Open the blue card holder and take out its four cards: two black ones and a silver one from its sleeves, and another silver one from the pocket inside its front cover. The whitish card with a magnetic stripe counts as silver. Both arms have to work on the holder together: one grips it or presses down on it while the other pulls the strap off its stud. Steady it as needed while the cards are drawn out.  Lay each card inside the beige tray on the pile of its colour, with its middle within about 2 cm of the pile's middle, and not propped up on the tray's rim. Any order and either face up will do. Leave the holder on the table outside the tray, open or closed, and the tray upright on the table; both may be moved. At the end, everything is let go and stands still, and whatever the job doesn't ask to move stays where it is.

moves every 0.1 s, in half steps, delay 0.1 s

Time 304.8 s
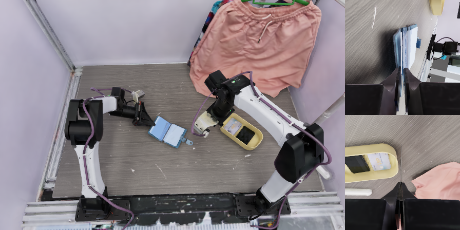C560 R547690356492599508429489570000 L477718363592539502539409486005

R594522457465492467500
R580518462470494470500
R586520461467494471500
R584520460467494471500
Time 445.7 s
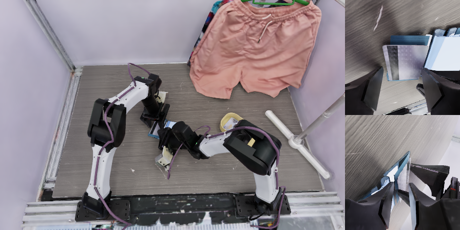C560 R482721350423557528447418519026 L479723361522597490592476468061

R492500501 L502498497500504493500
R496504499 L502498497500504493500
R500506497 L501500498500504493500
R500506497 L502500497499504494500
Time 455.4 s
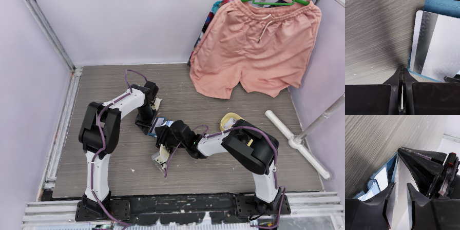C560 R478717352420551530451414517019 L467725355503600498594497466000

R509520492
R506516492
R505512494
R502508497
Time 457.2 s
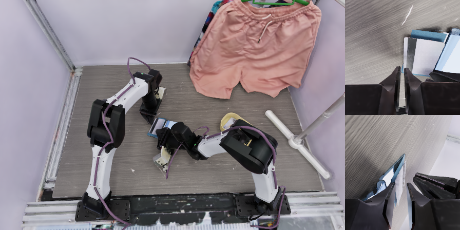C560 R479720351420553529450415518019 L473719366507600498594493465006

L527490487492500487534
L528492488492500487531
L530494490492500487519
L529496491493500485500
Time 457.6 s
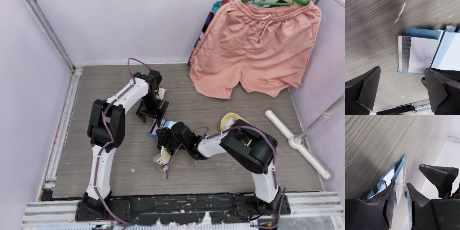C560 R480720351420553529450415518019 L474719364510599495593489466070

L529494491495500486500
L526498495497500488500
L521506495497500490500
L518510496499500492500
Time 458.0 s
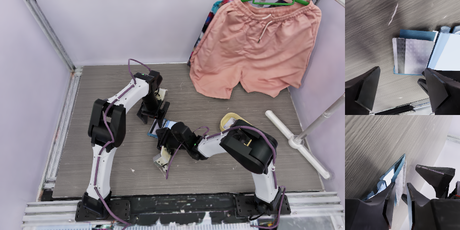C560 R480720351420553529450415518019 L476720364514599494593485466071

L516516492498500493500
L514518491496500495500
L515516493496500495500
L515512496498500493500
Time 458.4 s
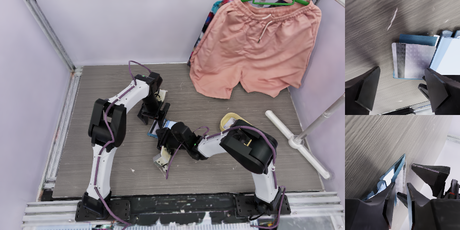C560 R480720351420553529450415518019 L476722363514599494593484466071

R498496503 L514508495498500493500
R498494503 L514504495
R495492504 L514502495
R495492504 L514502495
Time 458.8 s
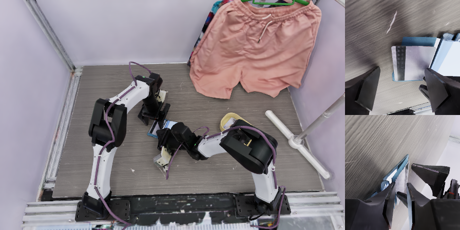C560 R480721350421554528449416519019 L477723364515599493593484466071

R495492504 L514502495
R495492504 L511502495
R495492504 L511502495
R495492504 L511502495
R495492504 L511502495
R495492504 L511502495
R495492504 L511502495
R496492505 L511502495
R496492505 L511502495
R496492505 L511502495
R496492505 L511502495
R498492503 L512496494
R498494503 L514490495
R496494502 L515484493
R498494503 L518480493
R498494503 L518480493
R498494503 L511480495
L503482500
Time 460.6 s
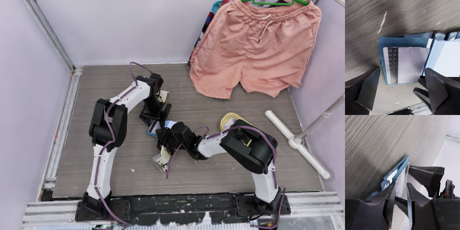C560 R479719351419551530452414518019 L479723362518598492592480466071

R505512496496500495500 L495482504
R506514495495500494500 L495482504
R506514495495500494500 L495482504
R506516495495500494500 L495482504
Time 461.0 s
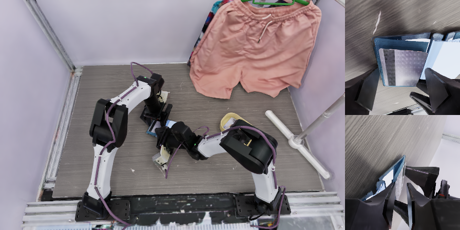C560 R479718351419550530453413517019 L480723362518598492592480466071

R506516495496500495500 L494484505
R506512495 L495488506
R505510496 L494492505
R505508496 L495494504
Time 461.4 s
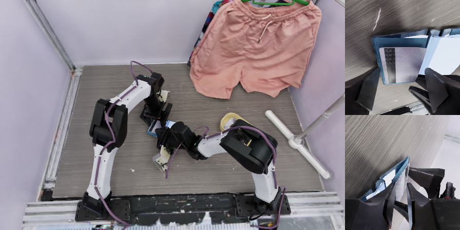C560 R479719351420552530452414518019 L480721362518598491592480466071

R504506498 L495496504
R504506498 L495496504
R504506498 L495496504
R504506498 L495496504
R502504497 L498496503
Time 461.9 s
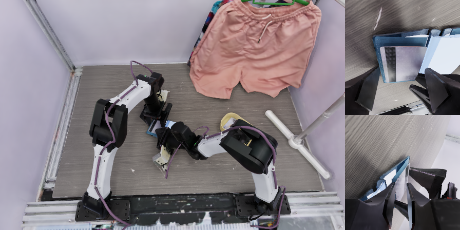C560 R479719351420552529451415518019 L479721362518598491592480466071

R502504497 L499496502
R504504498 L500496503
R503504500 L500496503
R503504500 L500496503
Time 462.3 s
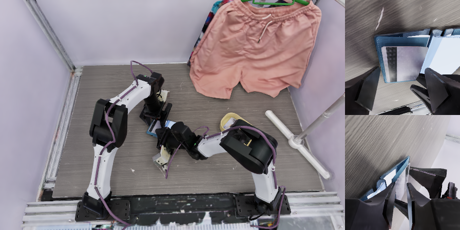C560 R479720351420552529451415518019 L479721362517598492592481466071

L502496501
L502496501
L502496501
L502496501
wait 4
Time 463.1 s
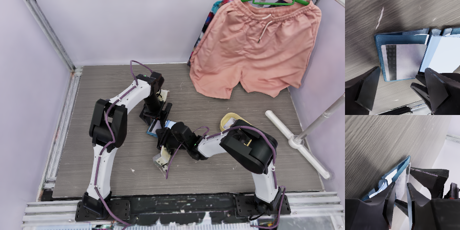C560 R479720351420552529451415518019 L479721362517598492592481466071

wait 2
L500508500500500503500
L499514502
L499514502
L497520500
L497524498
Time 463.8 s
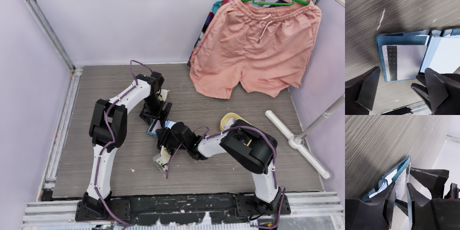C560 R479720351420552529451415518019 L479721363517598493592482466071

L498526496
L496524492
L494522491496500505500
L494522491496500505500
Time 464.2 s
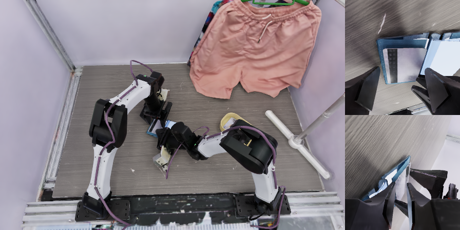C560 R479720351420552529451415518019 L479721364517598495592482466071

L495522489496500505500
L495520489495500504500
L497518490495500504500
L499512494
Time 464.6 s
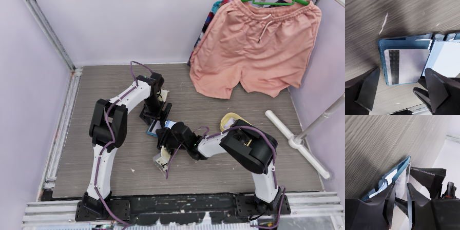C560 R479720351420552529451415518019 L479722363516599494592483466071

L499512494
L500512493
L499512494
L501510496
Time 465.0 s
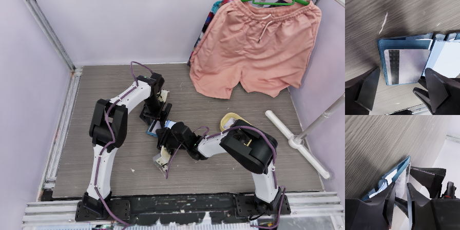C560 R479720351420552529451415518019 L479723363516599494592483466071

L500508497
L500508497
L498506499
L500504500
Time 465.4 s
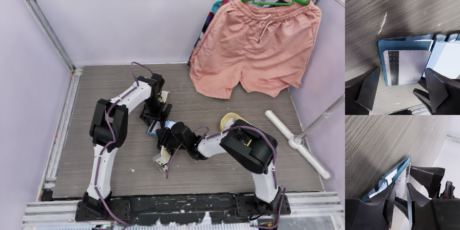C560 R479720351420552529451415518019 L479723363515599494593483466071

L500504500
L500504500
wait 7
L500504500500500500495
L500504500500500500495
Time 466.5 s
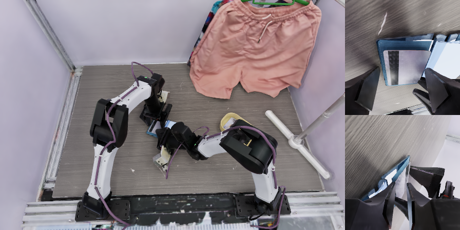C560 R479720351420552529451415518019 L479723363515599493593483466071

L500504500500500500491
L504502498500500497494
L504502498
L505500496
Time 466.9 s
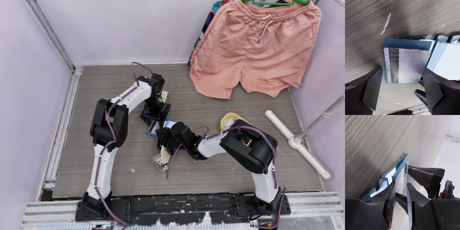C560 R479720351420552529451415518019 L478724363514599494593485466063

L505500496
L505500496
L505500496
L505500496
L505500496
L505500496
L505500496
L505500496
L505500496
L505500496
L505500496
L505500496
L505500496
L505500496
L505500496
L505500496498500496495
L505500496498500496495
L505500496498500496490
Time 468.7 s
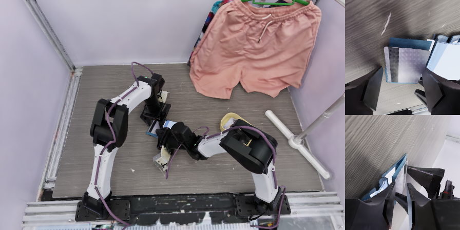C560 R479720351420552529451415518019 L478724363514599494593485466062

L505500496498500496495
L505500496498500496495
L505500496498500496495
L505500496498500496505
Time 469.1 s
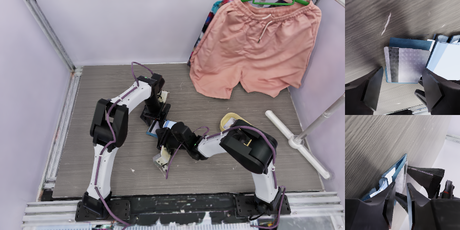C560 R479720351420552529451415518019 L478724363514599494593485466061

L505500496
L505500496
L505500496
L505500496
L505500496
L505500496
L505500496
L505500496
L505500496
L505500496
L505500496
R504498498 L505500496
R508498496 L505500496
R514496495500500503500 L505498496496500492500
R518496493 L504496498495500486500
R514490495501500506500 L504494498493500480500
R506478502504498508500 L505492496492502477500
R506478502503498510500 L505492496492502477500
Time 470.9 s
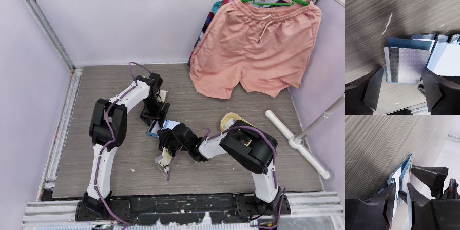C560 R481721350420552529451415518019 L478723363518598492593480468061

R508480503503498510500 L506494495493504480500
R509480502503500510500 L504494495494504481500
R509482502503500510500 L504494495495506484500
R506484499501500506500 L504494495495506484500
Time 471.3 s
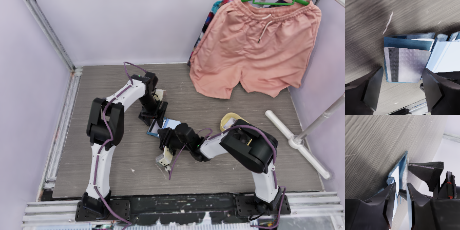C560 R481720351418549530454413516019 L478723363527596490591471470061

R506486499 L504494495495506484500
R504490498 L504496495495506486500
R505490496 L504496495495506489500
R505490496 L504496495498504493500
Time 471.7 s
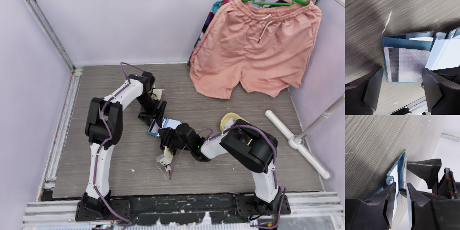C560 R482719351417548531455412516019 L478722363533594488589465470061

R505490496 L504498495498504496500
R504490498 L502498497
R500492497
R498494499
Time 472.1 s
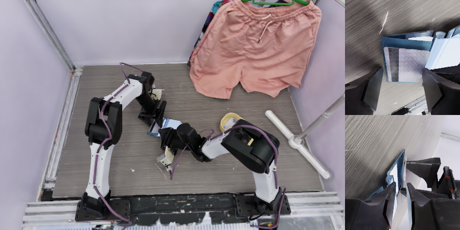C560 R482719351417547530455412516019 L478722363535593487588462470061

R498496499
hold
hold
hold
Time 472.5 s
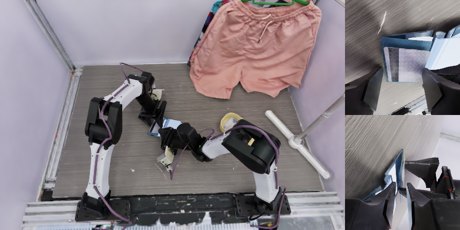C560 R482718351417547530455412516019 L479722363536592487587462470061

hold
hold
hold
R496500502500500503494
R492502504500500503494
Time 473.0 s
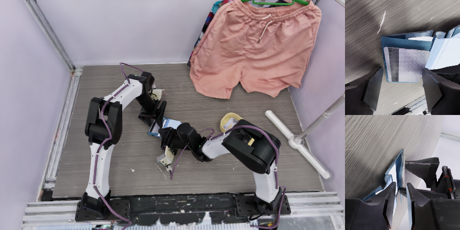C560 R482718351417547530456412516018 L479722363536592486587462469061

R489504505502500504495
R485504507
R481506509
R482510511
